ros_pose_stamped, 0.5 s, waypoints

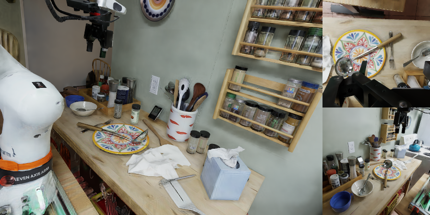R 271 184 384, -7 4 -100, -11 99 5, 88. Camera -80 -530 508, 69 62 -37, 71 -68 17
pose: {position: {x: 0.2715, y: 0.1837, z: 0.3840}, orientation: {x: 0.055, y: -0.998, z: -0.023, w: 0.034}}
gripper: {position: 0.0878}

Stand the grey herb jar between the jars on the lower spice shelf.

pose: {position: {x: 0.3152, y: 0.2185, z: 0.3175}, orientation: {x: 0.072, y: -0.994, z: -0.030, w: -0.079}}
gripper: {position: 0.0804}
